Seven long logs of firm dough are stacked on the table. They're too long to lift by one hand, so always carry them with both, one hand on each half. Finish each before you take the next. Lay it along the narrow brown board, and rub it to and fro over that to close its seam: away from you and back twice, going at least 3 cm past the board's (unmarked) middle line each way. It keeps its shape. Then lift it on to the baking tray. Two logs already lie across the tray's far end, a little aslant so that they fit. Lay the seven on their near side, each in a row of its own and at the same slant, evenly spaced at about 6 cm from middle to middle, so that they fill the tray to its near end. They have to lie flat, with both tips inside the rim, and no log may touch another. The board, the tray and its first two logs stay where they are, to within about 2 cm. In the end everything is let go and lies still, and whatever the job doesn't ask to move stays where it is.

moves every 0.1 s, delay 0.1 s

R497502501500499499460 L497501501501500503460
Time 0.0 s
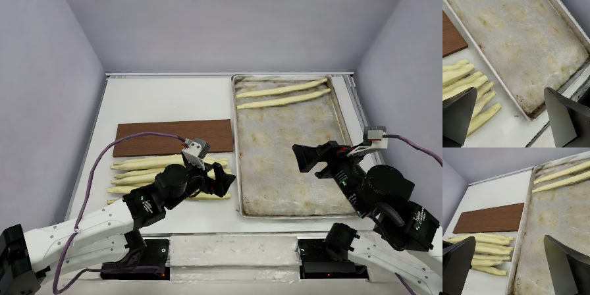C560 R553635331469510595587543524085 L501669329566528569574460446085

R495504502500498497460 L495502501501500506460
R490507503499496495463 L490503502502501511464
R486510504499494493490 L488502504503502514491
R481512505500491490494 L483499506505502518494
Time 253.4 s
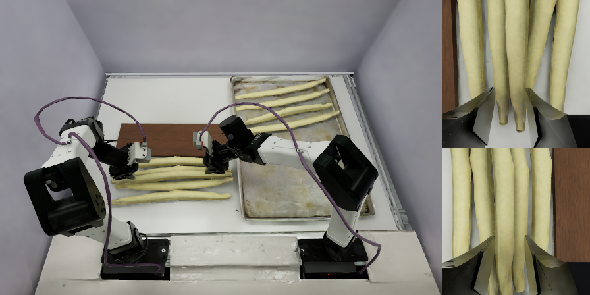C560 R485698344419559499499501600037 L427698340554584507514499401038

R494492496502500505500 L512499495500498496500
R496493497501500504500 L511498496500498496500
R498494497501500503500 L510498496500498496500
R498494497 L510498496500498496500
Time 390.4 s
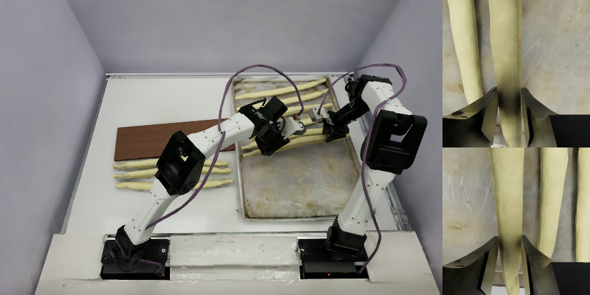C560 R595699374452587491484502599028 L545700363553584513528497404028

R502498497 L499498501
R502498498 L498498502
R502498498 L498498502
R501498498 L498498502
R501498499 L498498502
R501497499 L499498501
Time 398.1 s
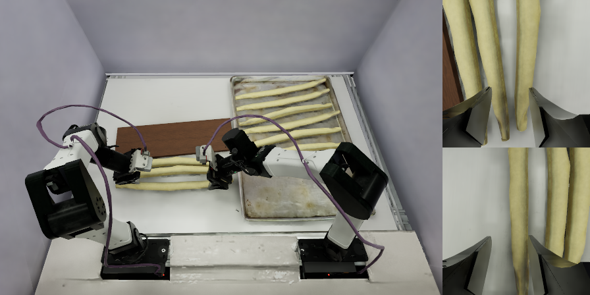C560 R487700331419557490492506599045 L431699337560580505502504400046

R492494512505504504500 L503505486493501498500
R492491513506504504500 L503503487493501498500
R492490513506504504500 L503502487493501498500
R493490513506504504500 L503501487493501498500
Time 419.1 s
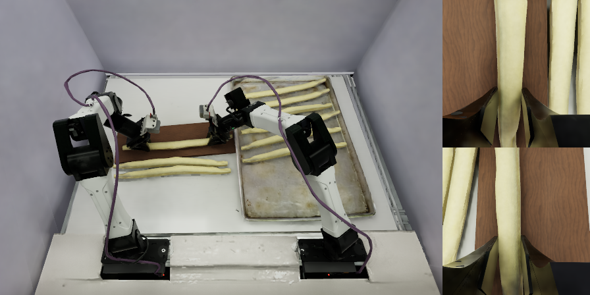C560 R486707375416553487487505599027 L433707370564577500507495400028

R495491489506503498490 L496493492505501504490
R495493493505503497490 L496496496504501504490
R496494495505503497490 L495498499503501504490
R495498498504503497490 L495502501503500503490
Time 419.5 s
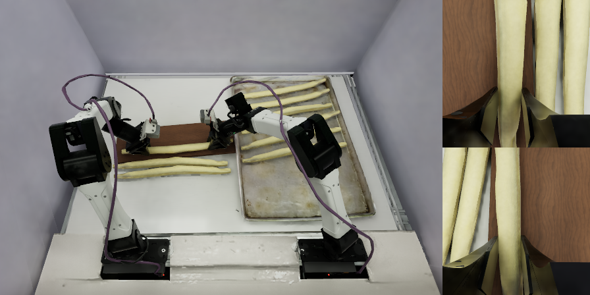C560 R486707371416552487487504599027 L433707366564577502507496400028

R495501498504503496490 L495504501503500503490
R495504498504503496490 L495507501502500503490
R495506498503503496490 L496508501502501504490
R495502499503503496490 L495504502502501504490
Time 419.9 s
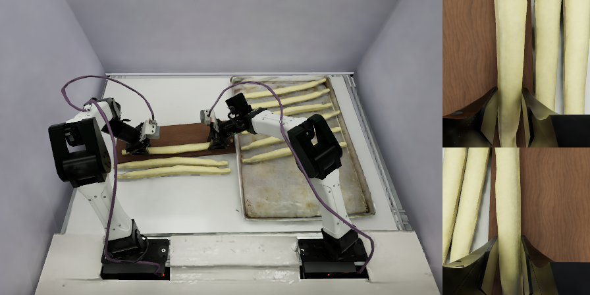C560 R486707371415551487487502599027 L433708366564577503507497400028

R495498499503503496490 L495501502501500504490
R495498499502503495490 L494500502501500504490
R495498499502503495490 L494500502501500504490
R495498499502503495490 L494500503501500504490
R495498499503503496490 L494500503501500504490
R495498499503503495490 L494501503501500504490
R495499499502503495490 L494500503501500504490
R496498500502503496490 L494501503501500504490
R496499500502503496490 L495500502501500504490
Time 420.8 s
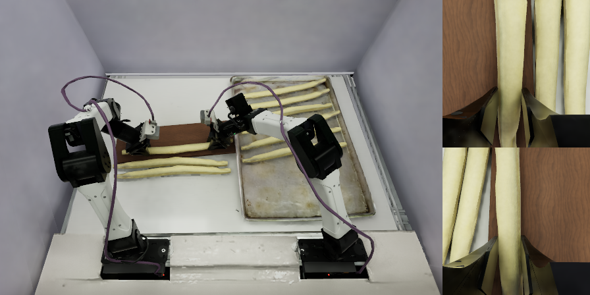C560 R486707371415552488487502599027 L433708366564577503507498400028

R496499500502503496490 L494500502501500504490
R496499500502503496490 L495500502501500504490
R496499500502503496490 L495500501500500504490
R497499500501502497490 L496500501500500503490
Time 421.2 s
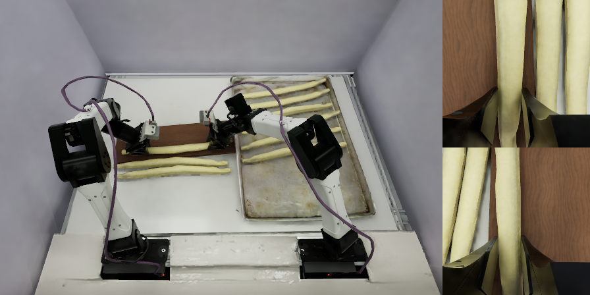C560 R485707371416553489488501599027 L433708367563577503507498400028

R498499501501502498490 L497499501
hold
hold
hold
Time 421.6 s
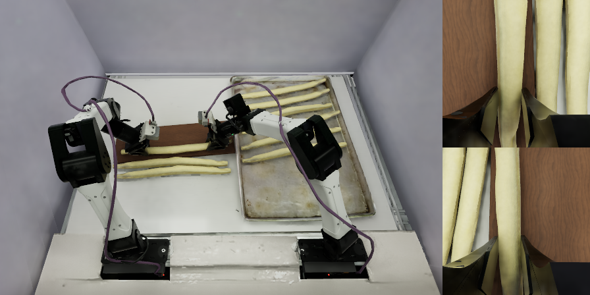C560 R485707371416554490488501599027 L432708367562578503506499400028

R500499502
R501499502
R501499502
R501499502
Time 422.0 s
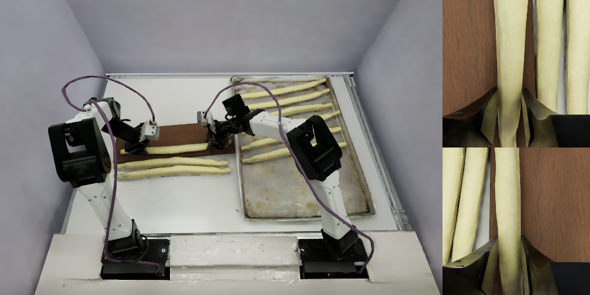C560 R484707370417555490489501599027 L432708367561579503506499400028

R501499502
R501486503502500501504 L501491502501499499504
R500472504503500502500 L500483503502499500500
R500457504503500501500 L500470502
R502443503 L502457501
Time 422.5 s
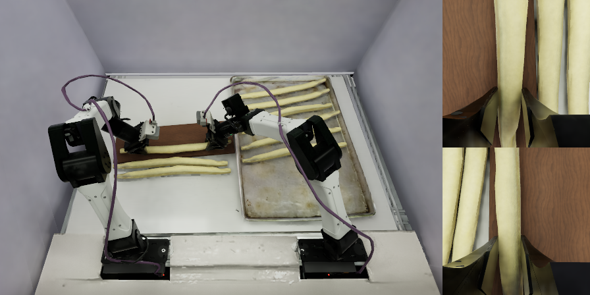C560 R484706371417555491489500599027 L431707367560580503505499400029

R507438501 L507450498
R512439499501499501500 L512449495500498497500
R526454495499499498500 L526462490498498496500
R539469494497498495500 L539474488496498495500
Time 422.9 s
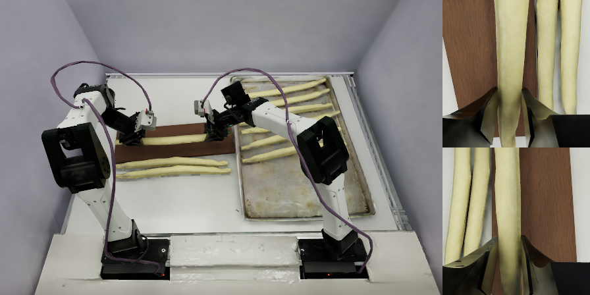C560 R484691372417556493490497599027 L431693368559581506506503400029

R544481494497498494500 L544484488496498495500
R550491495498497493500 L550491488496497494500
R551498494499497492500 L551497487497497493500
R553502494500496492500 L553501486497496493500
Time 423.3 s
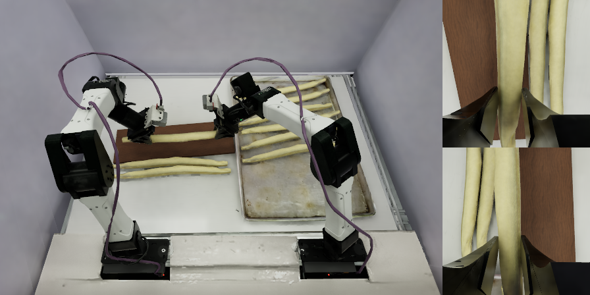C560 R494685370421561492490500599028 L442687366558581505507501400029

R556505494500496491500 L556502487497496493500
R558508494501496491500 L557502488497497492500
R557509494501496491500 L557502489497497492500
R557510494502496490500 L556501488497497492500
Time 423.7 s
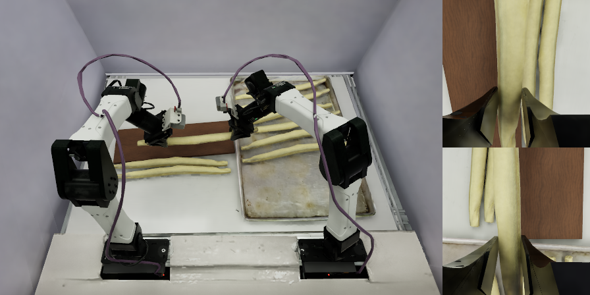C560 R508685368427568490488503599028 L456687364559581506509501400029

R557510495502495490500 L556499488497496492500
R557510495503495490500 L555498488497496492500
R558510495503494490500 L556497489497496492500
R558511495503494490500 L557497489497496492500
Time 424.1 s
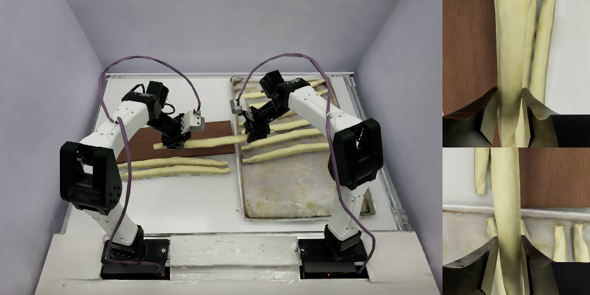C560 R522686366434574488488505599028 L470687361559580506510500400029

R558512496504494490500 L556497489497496492500
R558512495504494490500 L556496489498496491500
R559512496504493489500 L556495490498496491500
R559512497504493489500 L556494491498496490500
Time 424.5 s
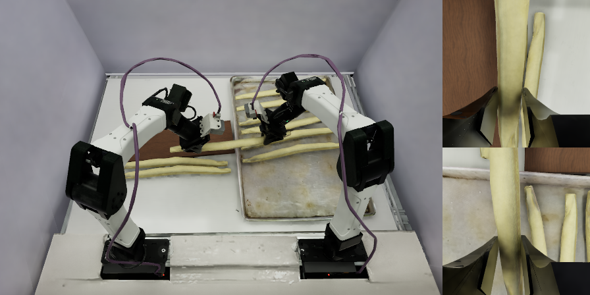C560 R537686364440579487487506599028 L484688358559581506512499401029

R560512497504493489500 L557494492498496490500
R560513496504493489500 L559494493499496490500
R561512497504493489500 L560495495499497490500
R562512498504494488500 L561495497499497490500
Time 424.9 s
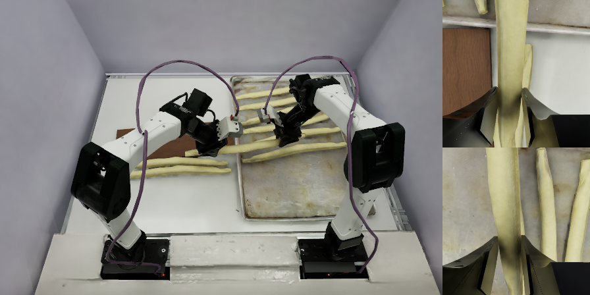C560 R550687362448584486483506598028 L498687354560580508515499401029

R563512498504494488500 L561496499499498491500
R563511498504494488500 L561495500500498491500
R563510497504494489500 L561495499500498492500
R563509497504494489500 L561495499500498492500
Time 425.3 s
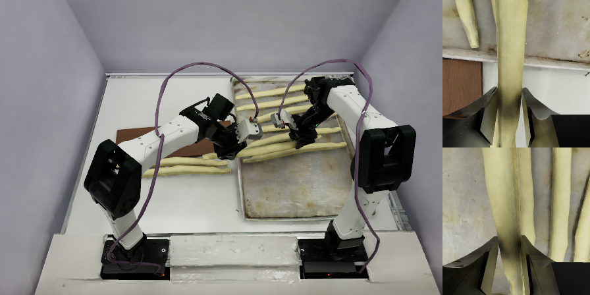C560 R564689361457589486481506598028 L512687352561578508517497402029

R563509496504494489500 L560495499500498492500
R563510495503494489500 L559498499501498492500
R562511495503494489500 L559499498501498492500
R562511495503494489500 L558500499501498492500
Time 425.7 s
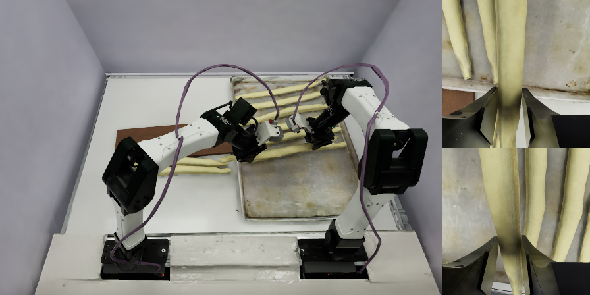C560 R579689360465593488480505598028 L527687349563577509519496402029

R556513495503495489500 L553506500501498492500
R549514495502495491500 L546510501501499492500
R540514497502495492500 L536510503502499493500
R531515499503495494500 L527512506502499494500
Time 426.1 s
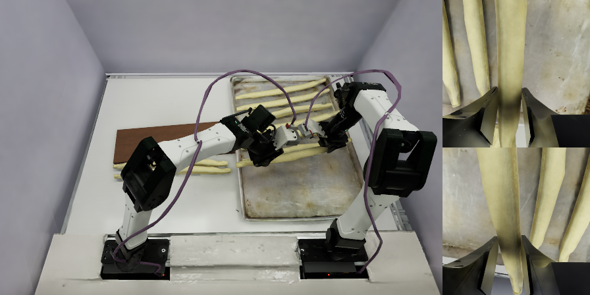C560 R591691358473595487478507597028 L539690347564576509520495402029

R524516500503496496500 L520513507503499495500
R520516499502496497500 L517514507503500495500
R519513500502497498500 L515513507503500495500
R518511499501497498500 L514511507503500495500
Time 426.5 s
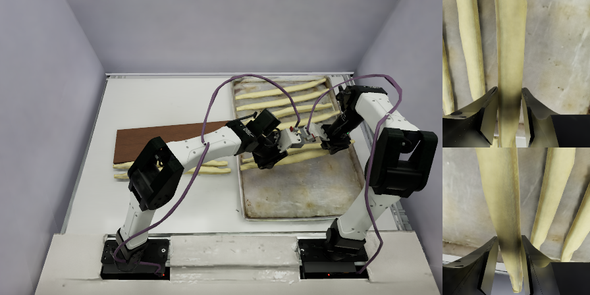C560 R594694359476596488477506597028 L543693347564576510521495402029

R516513498501497499500 L512513506503500495500
R515515496 L511515505502500495500
R514517496 L510517505502500495500
R514517496 L510517505502501496500
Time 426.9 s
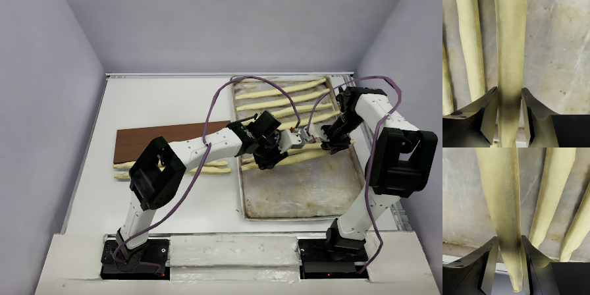C560 R595696359477597489477505597028 L543694347565575510521495402029

R514514496 L510514505502501496500
R514512496 L509512505502501496500
R514510496 L509510505502501496500
R514509495 L509509505502500496500
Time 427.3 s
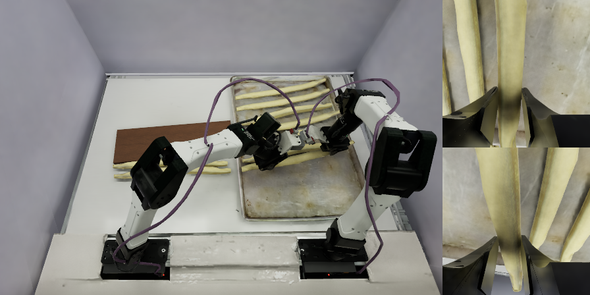C560 R595697359477597490476504597028 L544696347565575510521495402029

R514509495 L508509504502501496500
R513509495 L508509504502501496500
R512508495 L507508504502501496500
R508506496 L505506503
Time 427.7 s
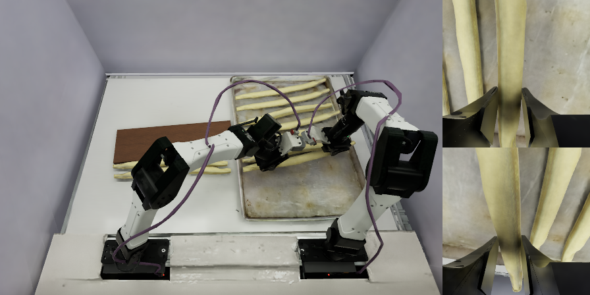C560 R597698359477597491476504597028 L546697347567574511521495402029

R504504497 L501503503
R501504497 L499502503
R500504497 L498501502
R500503497 L497501502
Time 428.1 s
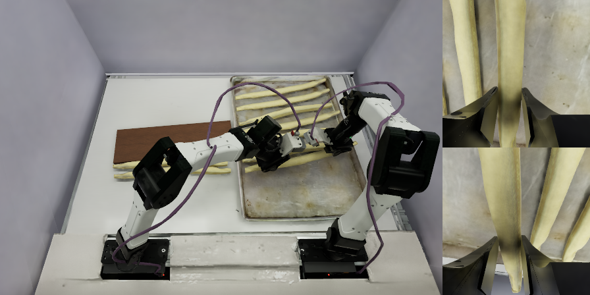C560 R599699359477597491475503597028 L547698347568572511520496402029

R500503497 L497501502
R500503497 L497500502
R500503497 L498500502
R500502498 L498500502
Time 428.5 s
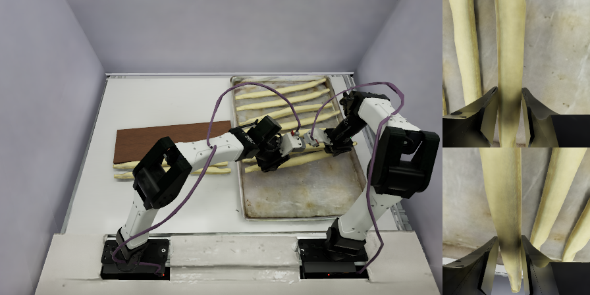C560 R599699359477597491474503597027 L547698347569572511520495402029

R500501498 L498500502
R500500498 L498500502
L498500502
L498500502
